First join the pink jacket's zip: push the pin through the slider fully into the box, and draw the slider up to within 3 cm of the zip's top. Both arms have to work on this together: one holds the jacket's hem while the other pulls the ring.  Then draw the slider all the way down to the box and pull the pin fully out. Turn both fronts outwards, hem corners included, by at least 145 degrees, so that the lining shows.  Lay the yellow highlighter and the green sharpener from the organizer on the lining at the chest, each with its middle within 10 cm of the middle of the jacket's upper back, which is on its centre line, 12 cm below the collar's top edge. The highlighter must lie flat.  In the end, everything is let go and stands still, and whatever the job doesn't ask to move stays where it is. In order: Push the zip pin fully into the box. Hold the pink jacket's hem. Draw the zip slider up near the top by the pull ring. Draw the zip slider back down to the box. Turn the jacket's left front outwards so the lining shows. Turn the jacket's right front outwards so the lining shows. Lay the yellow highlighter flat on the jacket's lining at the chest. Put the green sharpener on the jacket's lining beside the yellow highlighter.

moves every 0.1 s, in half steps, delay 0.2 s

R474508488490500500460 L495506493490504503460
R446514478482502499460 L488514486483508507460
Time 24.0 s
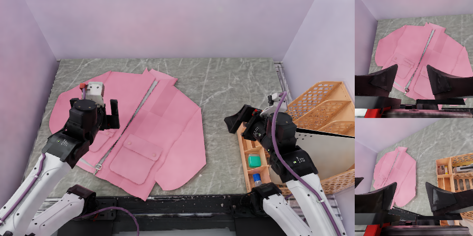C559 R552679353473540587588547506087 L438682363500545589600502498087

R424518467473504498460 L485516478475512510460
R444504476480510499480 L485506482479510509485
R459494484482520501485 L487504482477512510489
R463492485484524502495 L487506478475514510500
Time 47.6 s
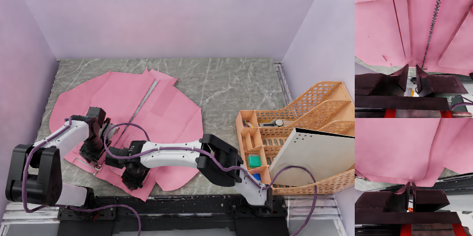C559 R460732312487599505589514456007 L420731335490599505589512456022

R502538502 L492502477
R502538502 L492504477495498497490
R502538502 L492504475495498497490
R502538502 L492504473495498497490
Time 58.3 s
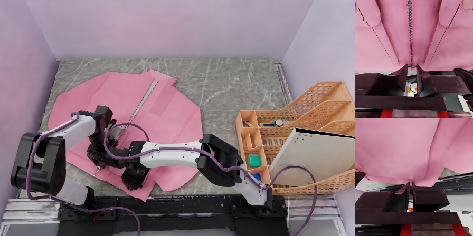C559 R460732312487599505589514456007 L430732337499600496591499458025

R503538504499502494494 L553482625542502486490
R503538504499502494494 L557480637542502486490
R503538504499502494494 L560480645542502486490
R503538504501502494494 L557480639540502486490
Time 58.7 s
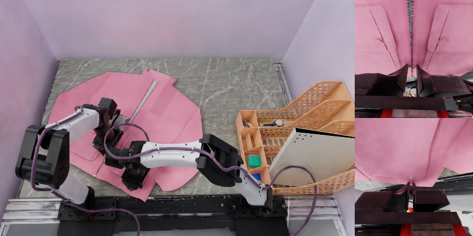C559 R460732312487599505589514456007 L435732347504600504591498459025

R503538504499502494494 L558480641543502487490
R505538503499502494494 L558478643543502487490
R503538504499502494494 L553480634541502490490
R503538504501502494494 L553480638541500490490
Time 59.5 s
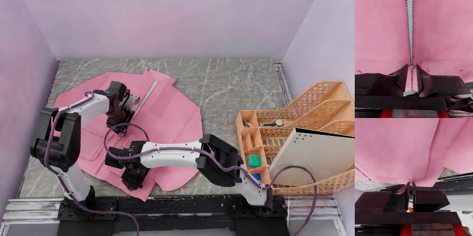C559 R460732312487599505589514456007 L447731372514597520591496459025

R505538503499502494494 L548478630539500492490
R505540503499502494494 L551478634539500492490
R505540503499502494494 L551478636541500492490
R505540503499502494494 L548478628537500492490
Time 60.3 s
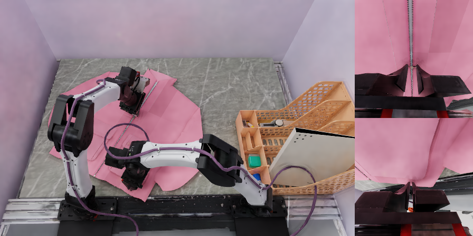C559 R460732312487599505589514456007 L458730396521591536590496458025

R505538503499502494494 L545480625535498493490
R505538503499502494494 L542480617534498495490
R505540503499502494494 L543480621534498495490
R505540503499502494494 L540480617534498495490
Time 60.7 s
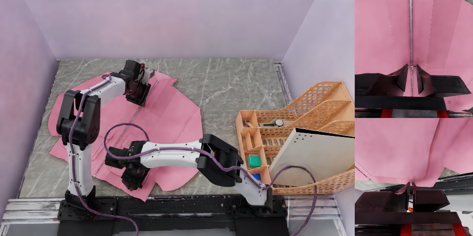C559 R460732312487599505589514456007 L465729409526586544590495457025

R503540504499502494494 L535480610532496495490
R503540504499502494494 L537480612532496495490
R505540503499502494494 L535480608532496497490
R505540503499502494494 L532480606530496497490
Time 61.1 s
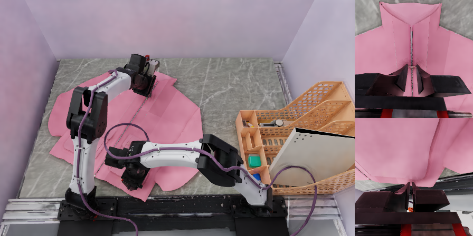C559 R460732312487599505589514456007 L471729420529581550590495456025

R505538503499502494494 L521482584526496498490
R503540504499502494494 L517482574524496500490
R505540503499502494494 L512482567522496501490
R503538504499502494494 L512482569522496501490
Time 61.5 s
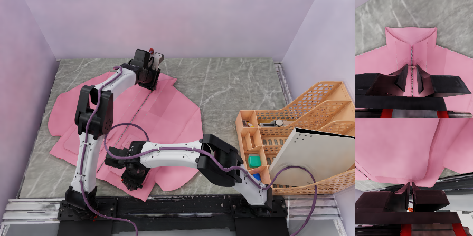C559 R460732312487599505589514456007 L475729430532577555590495456025

R505540503499502494494 L512482563522494501490
R505540503499502494494 L506484556520494501490
R503540504499502494494 L506484554520494501490
R503538504499502494494 L506484554520494501490
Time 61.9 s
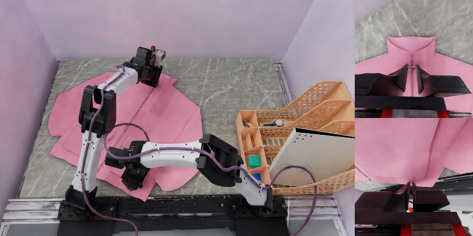C559 R460732312487599505589514456007 L478729435533574558589495455025

R505540503499502494494 L506484554520494501490
R505538503499502494494 L504484554518494501490
R505540503499502494494 L503484548519494503490
R505540503499502494494 L500484542517494504490
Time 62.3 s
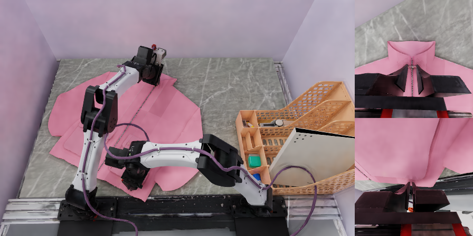C559 R460732312487599505589514456007 L479729437533573560589495456025

R505540503499502494494 L495484533515494504490
R505540503499502494494 L495484533515494504490
R505540503499502494494 L495486531515496504490
R505540503499502494494 L495484531515496504490
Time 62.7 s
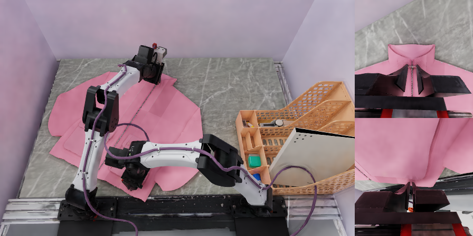C559 R460732312487599505589514456007 L480729439534572560589495456025

R505538503499502494494 L494486529515494504490
R505540503499502494494 L492486528513494504490
R505540503499502494494 L491486522511496504490
R503540504499502494494 L489486518509496503490
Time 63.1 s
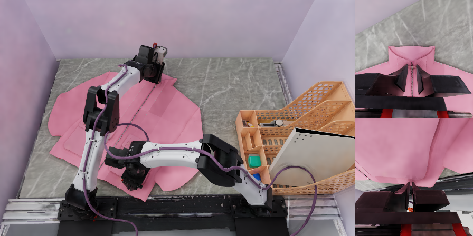C559 R460732312487599505589514456007 L480728440533571562590496456025

R505538503499502494494 L488488514507496503490
R505540503499502494494 L488488512505498503490
R505540503499502494494 L491488509
R505538503499502494494 L493490507
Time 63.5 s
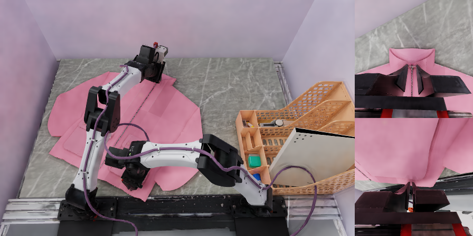C559 R460732312487599505589514456007 L480728442531570564590499457025

R505538503499502494494 L494492503
R505538503499502494494 L496492501
R505540503499502494494 L496492501
R505540503499502494494 L490494487
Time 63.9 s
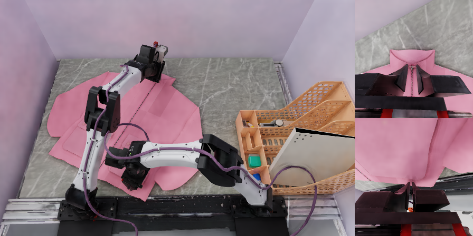C559 R460732312487599505589514456007 L480728442531569565590500457025

R505540503499502494494 L484494474498500498490
R505540503499502494494 L474496449494500501490
R505540503499502494494 L462494425488500502490
R505540503499502494494 L454498398483500505490
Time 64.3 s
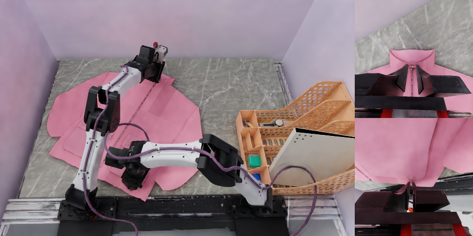C559 R460732312487599505589514456007 L479728442531568567590501457025

R507540503499502492494 L458500383479500505490
R507538503499502492494 L465504378477502506490
R507538503499502492494 L471508375475504506490
R507538503499502492494 L472510371472504504490
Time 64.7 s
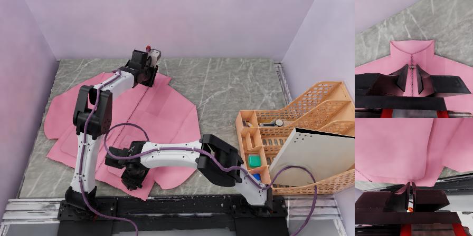C559 R459732312486599505589515457007 L471727433528570566591503459025

R507538503499502492494 L473512373472504504490
R507538503499502492494 L470510371472504504490
R507538503499502492494 L470510369472504504490
R507538503499502492494 L470512369472504504490
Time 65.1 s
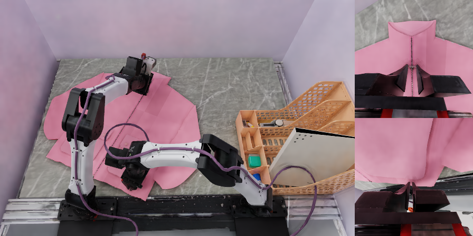C559 R459732312486599505589515457007 L464727419525574562591503459025

R507538503499502492494 L468512367472504502490
R507538503499502492494 L467514365472504504490
R507538503499502492494 L465516364470504504490
R507538503499502492494 L465518362470504504490
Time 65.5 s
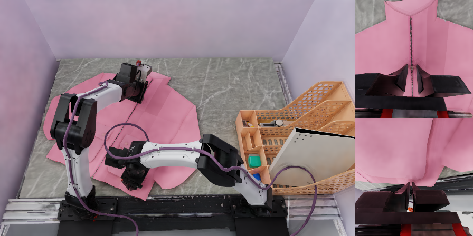C559 R459732312486599505589515457007 L459726408524577559591503459025

R507538503499502492494 L465520360468504505490
R507538503499502492494 L465524360468504505490
R507538503499502492494 L464526356466504505490
R507538503499502492494 L461528352466506505490
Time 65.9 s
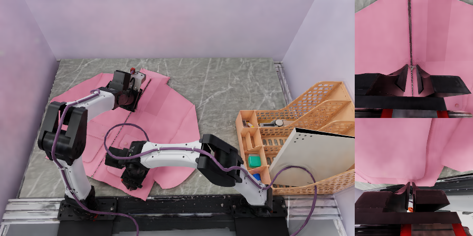C559 R459732312486599505589515457007 L454725396522580556591504460025

R509538503499502492494 L461530352464506505490
R509538503499502492494 L461530348464504505490
R509538503499502492494 L463532346462504506490
R510538502499502490494 L464534346462504506490
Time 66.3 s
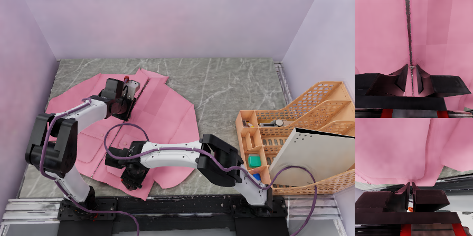C559 R459732312485599505589515457007 L448725385520582553591504460025

R510538502499502490494 L462536344460504506490
R510538502500502490494 L460538340460504506490
R510538502500502490494 L469538365462504504490
R510538502500502490494 L472536367462506506490
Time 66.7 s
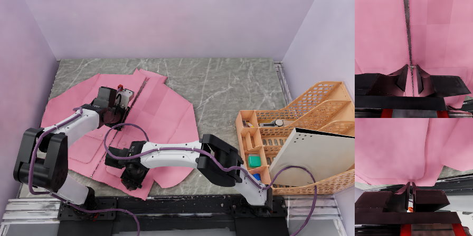C559 R459732312485599505589515457007 L442725372518585549591504460025

R511538504500502490494 L471536365462506506490
R512538502500502490494 L465538350460506506490
R512538502500502490494 L460534344462504506490
R513538504499502490494 L460534344460504506490
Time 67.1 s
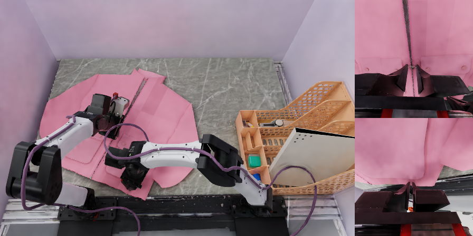C559 R459732312485599505589516457007 L438726362517588545591503459025

R513538504499502490494 L460536344461504508490
R517538504500504488494 L463538348461506508490
R519538503500504488494 L474536368462506506490
R519538503500504486494 L477534378462506506490
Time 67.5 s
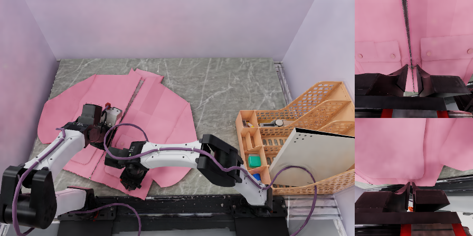C559 R458732312484599505589517457007 L432726350515590541592503460025

R519538503500502486494 L481534390464506505490
R521538503500502486494 L482534392466506505490
R521538503500502486494 L482532397468506505490
R521538503500502486494 L486530405470506504490
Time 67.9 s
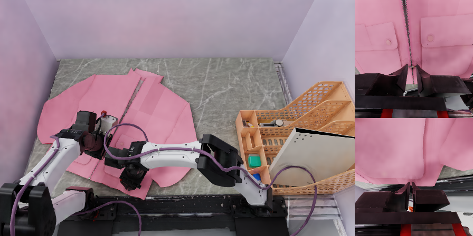C559 R458732312483598505588517457007 L429727342514592536592502460025

R521540503500502486494 L489530411472506504490
R523538503500502486494 L493530414472506502490
R521538503500502486494 L493528416474504502490
R521538503500502486494 L494528418474504502490
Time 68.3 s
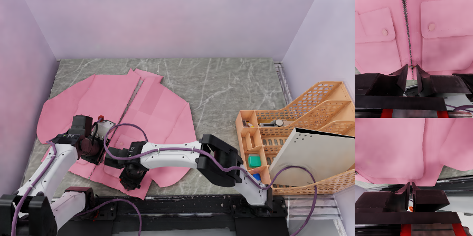C559 R457732312483598505588518456007 L426727337513593535591503459025

R521538503500502486494 L494530420474504502490
R521538503500502486494 L495528426474506502490
R521538503500502486494 L498528432474506502490
R521538503500502486494 L501528437474506504490
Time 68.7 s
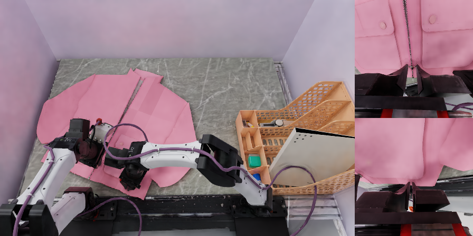C559 R457732312483598505588518456007 L425727335513593534592502460025

R521538503500502486494 L501528441476504504490
R521538503500502486494 L501528441476504504490
R521538503500502486494 L501528441476504504490
R521538503500502486494 L502524445478504501490
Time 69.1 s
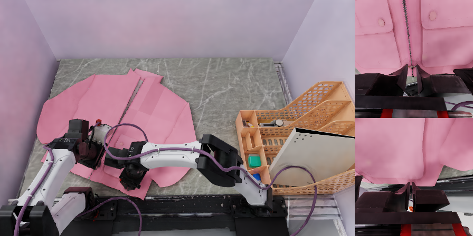C559 R457732312483598505588518456007 L425727334513593533591502459025

R521538503500502486494 L505518453480504501490
R521538503500502486494 L506510463486502498490
R521538503500502486494 L508508471487502496490
R521538503500502486494 L511506476489500494490
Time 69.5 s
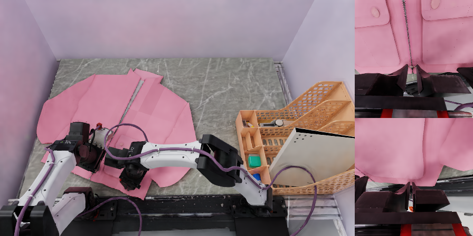C559 R457732312483598505588518456007 L424729330510595529591504458025

R521538503500502486494 L511504482491500493490
R521538503500502486494 L512502488495500493490
R521538503500502486494 L513502492497498492490
R521538503500502486494 L513502494497500492490
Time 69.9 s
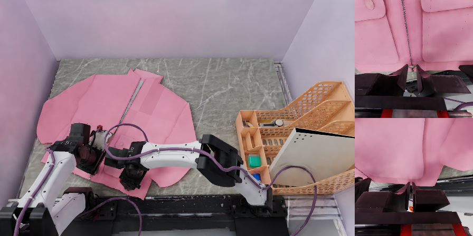C559 R457732312483598505588518456007 L423729328508596527591504458025

R521538503500502486494 L513502494497500492490
R521538503500502486494 L513502494497498492490
R521538503500502486494 L512502496497500492490
R521538503500502486494 L512502496497500492490
R521538503500502486494 L512502496497498492490
R521538503500502486494 L506500497497500492514
R521538503500502486494 L500500500497500492512
R521538503500502486494 L500500500497500492512
R521538503500502486494 L492498515
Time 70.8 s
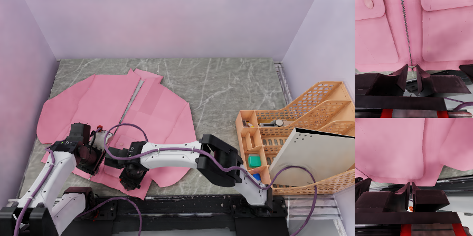C559 R457732312483598505588518456007 L424730326511597522590499457036

R521538503500502486494 L485464524511498504500
R521538503500502486494 L480434525511498508500
R521538503500502486494 L461434526507490519500
R521538503500500486494 L446446528507484531500
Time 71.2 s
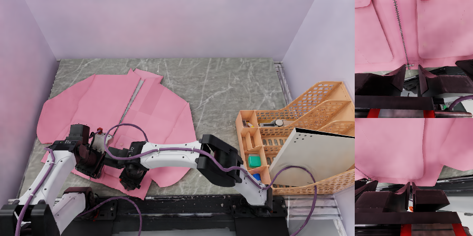C559 R457732312483598505588518456007 L424729324513597519591496458037

R521538503500500486494 L445466537511484533500
R521538503500502486494 L440480542514482536500
R521538503500502486494 L440484547516482538500
R521538503500500486494 L446482555519486533500
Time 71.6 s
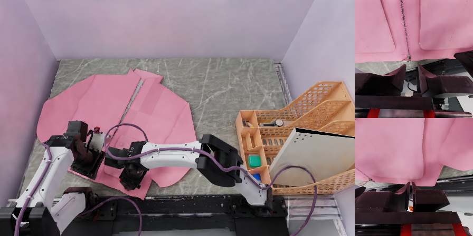C559 R457732312483598505588518456007 L421725321505599512593500463037

R521538503500500486494 L452488558523490529500
R521538503500500486494 L461492561526494522500
R521538503500502486494 L467494562527496518500
R521538503500502486494 L471500559527496516500
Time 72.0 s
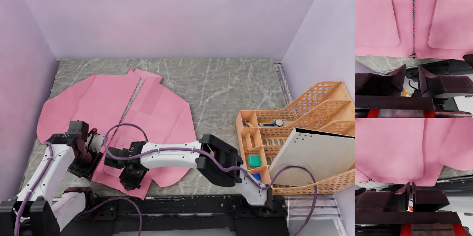C559 R457732312483598505588518456007 L418725320497600509594505467037

R521538503500500486494 L472504555525498516500
R521538503500500486494 L472508555523498517500
R521538503500500486494 L472504555524498515500
R521538503500502486494 L472498557524498515500
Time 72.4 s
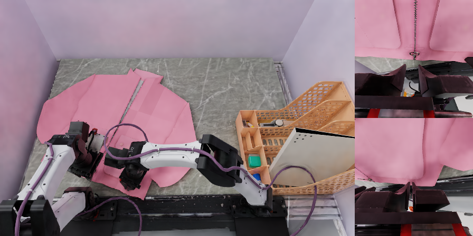C559 R457732312483598505588518456007 L418727320497599510594506467037

R521538503500500486494 L472494557524498515500
R521538503500500486494 L472490557525498516500
R521538503500500486494 L472490557525498516500
R521538503500500486494 L472488555524498515500
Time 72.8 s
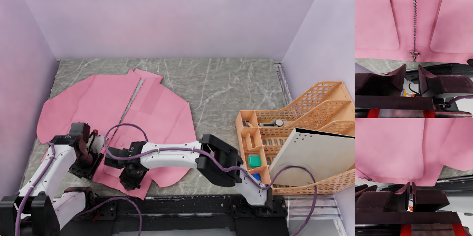C559 R457732312483598505588518456007 L418729320497600509594506467037

R521538503500500486494 L474490555524498515500
R521538503500500486494 L475490550522498513500
R521538503500502486494 L480490543520498511500
R521538503500500486494 L485490535515500508500
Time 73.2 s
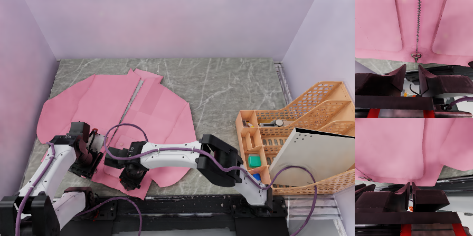C559 R457732312483598505588518456007 L416728323493599514594511468037

R521538503500500486494 L492492526511500504500
R521538503500500486494 L497492519506500501500
R521538503500500486494 L500494512
R521538503500500486494 L501494506
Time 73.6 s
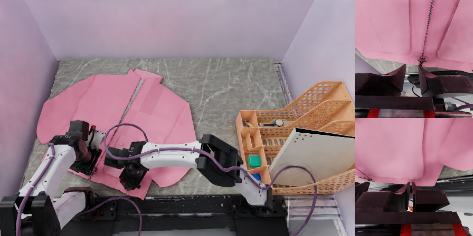C559 R457732312483598505588518456007 L414728326490598518594516469037

R521538503500500486494 L502496502
R521538503500500486494
R521538503500500486494
R521538503500500486494
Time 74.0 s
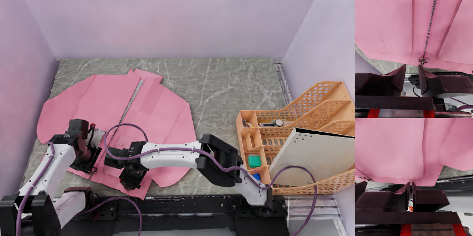C559 R457732312483598505588518456007 L414727328489598519594516469037

R521538503500500486494 L502500498
R521538503500502486494 L501500496
R521538503500500486494 L501500496
R521538503500500486494 L501500496
R521538503500500486494
R521538503500500486494
R521538503500500486494
R521538503500502486494
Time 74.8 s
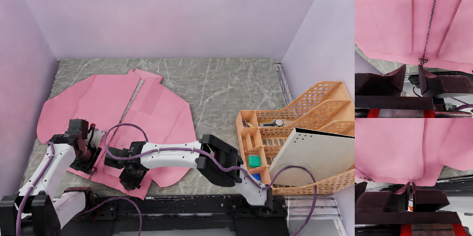C559 R457732312483598505588518456007 L414727327489598519594516469037

R521538503500502486494
R521542503500500486494 L517494507499502494500
R521546503500500486494 L530488512496502488500
R521546503500500486494 L532488513496502486500
R523550503500502486494 L538492508494500485500
R525552502500500484494 L535498503492498485500
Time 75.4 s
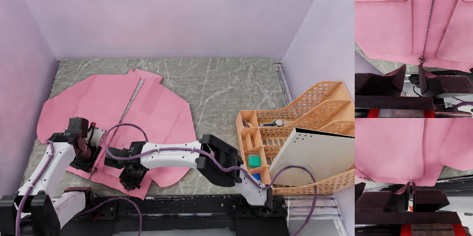C559 R457732312483598505588518456007 L416725329492598520594514468037

R525554502500500484494 L536498499490498485500
R525556502500500484494 L533496503492498487500
R525556502500502484494 L524500500494498489500
R525560502500500484494 L520506497495498493500
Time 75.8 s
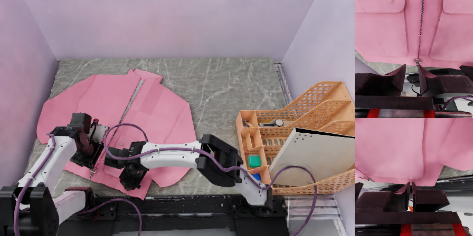C559 R457732312483598505588518456007 L419724331497599516594508467037

R523566503500500484494 L516512496497498494500
R525566502500500484494 L514518496
R525564502500500484494 L512522496
R525564502500502484494 L511522494
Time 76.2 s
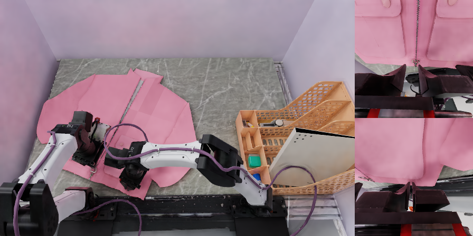C559 R457732312483598505588518456007 L421724331499599515594506467037

R525566502500500484494 L509522493
R525566502500500484494 L509520491
R525564502500500484494 L509518491
R525566502500500484494 L509518491
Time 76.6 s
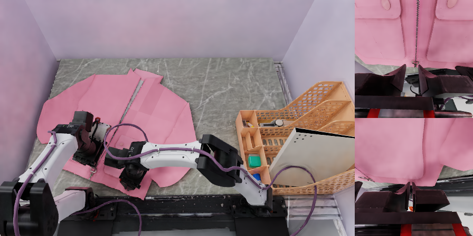C559 R457732312483598505588518456007 L421725331499599516594506467037

R525564502500500484494 L509518491
R525564502500500484494 L509516491
R525564502500500484494 L505510495
R525564502500500484494 L504504499
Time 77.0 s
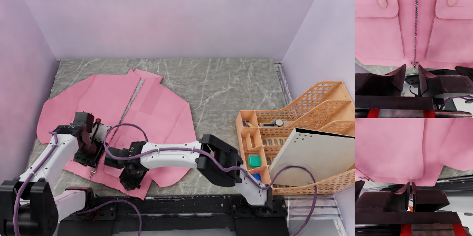C559 R457732312483598505588518456007 L422726330500599514594505467037

R525564502500500484494
R525564502500500484494
R525566502500500484494
R525564502500500484494
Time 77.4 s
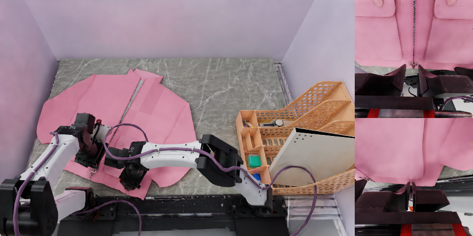C559 R457732312483598505588518456007 L422727330501599515595504468037

R525566502500500484494 L499508494494500501500
R525564502500500484494 L500516490488502502500
R525564502500500484494 L500516490488502502500
R523564503500500484494 L498516488488500502500
R525564502500500484494 L499512490490500501500
R525564502500500484494 L497510492492500501500
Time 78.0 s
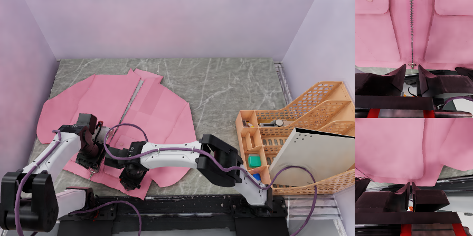C559 R457732312483598505588518456007 L422729329501600509594502467037

R525564502500500484494 L497512490490500501500
R525564502500500484494 L496512488488500502500
R525564502500500484494 L496512488488500502500
R525566502500500484494 L497510490490500501500
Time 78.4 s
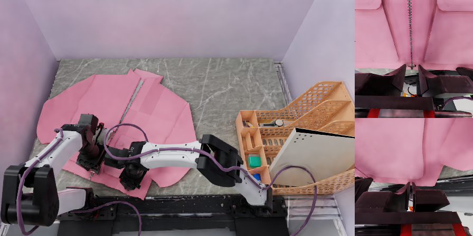C559 R457732312483598505588518456007 L422731328500600504594501467037

R523564503500500484494 L497506492492500501500
R525564502500500484494 L497504494
R525564502500500484494 L497504494
R525564502500500484494 L497504494496500501463
